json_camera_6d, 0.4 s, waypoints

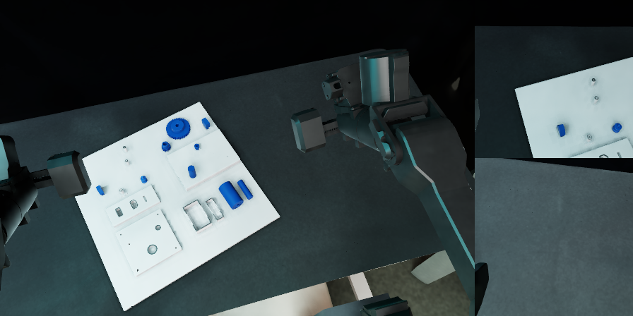R 168 -85 653, -18 -29 94, 95 -31 9, 86. L -321 16 581, -18 -37 91, 97 -24 10, 86. Camera 807, -2 -48 -88
{"right": {"position": [0.168, -0.085, 0.653], "rotation": [-0.263, -0.907, -0.328, 0.948, -0.307, 0.089], "gripper": 0.086}, "left": {"position": [-0.321, 0.016, 0.581], "rotation": [-0.178, -0.899, -0.400, 0.967, -0.235, 0.099], "gripper": 0.086}}

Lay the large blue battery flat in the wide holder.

{"right": {"position": [0.121, -0.063, 0.694], "rotation": [-0.646, -0.732, -0.217, 0.724, -0.677, 0.129], "gripper": 0.086}, "left": {"position": [-0.321, 0.016, 0.581], "rotation": [-0.178, -0.899, -0.400, 0.967, -0.236, 0.098], "gripper": 0.086}}
